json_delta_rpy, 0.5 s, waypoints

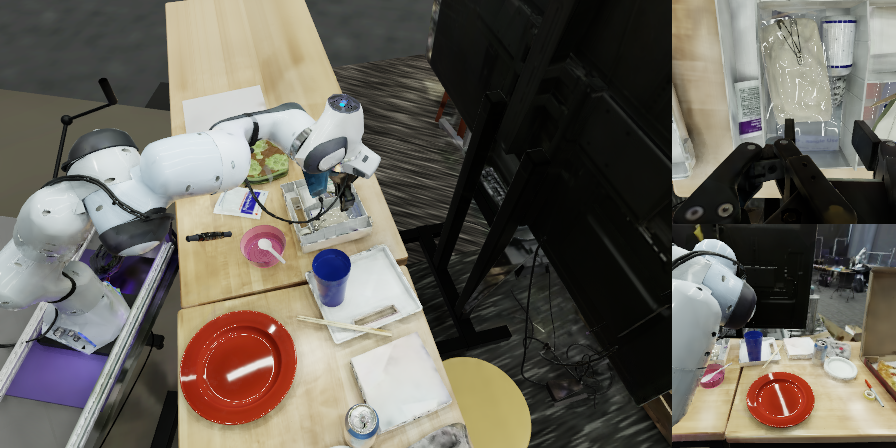R 577 365 85, -2 5 -100, -43 90 6, 50. Camera 691 -419 1035, -10 59 -80, 99 16 0

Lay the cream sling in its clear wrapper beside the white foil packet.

{"arm": {"position": {"x": 1.5, "y": -2.3, "z": -49.8}, "rotation": {"roll": -5.8, "pitch": -1.9, "yaw": 2.5}}}
